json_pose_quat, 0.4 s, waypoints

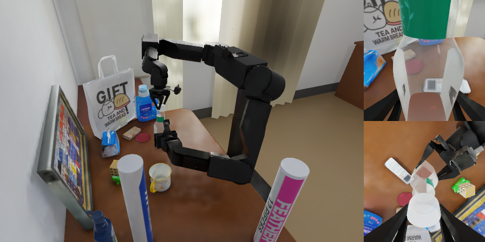R 480 -65 281, 8 19 -98, 70 69 19, 42. L 494 -27 135, 1 -96 -29, -100 1 -9, 62. Base. Camera 735 830 826, -31 -76 -56, -93 38 0
{"right": {"position": [0.480, -0.065, 0.281], "rotation": [0.002, 0.382, 0.918, 0.104], "gripper": 0.042}, "left": {"position": [0.494, -0.027, 0.135], "rotation": [0.398, 0.545, -0.590, 0.444], "gripper": 0.062}, "base": [0.000, 0.000, 0.000]}

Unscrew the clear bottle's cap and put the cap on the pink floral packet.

{"right": {"position": [0.479, -0.067, 0.297], "rotation": [0.000, 0.377, 0.920, 0.104], "gripper": 0.000}, "left": {"gripper": 0.022}}
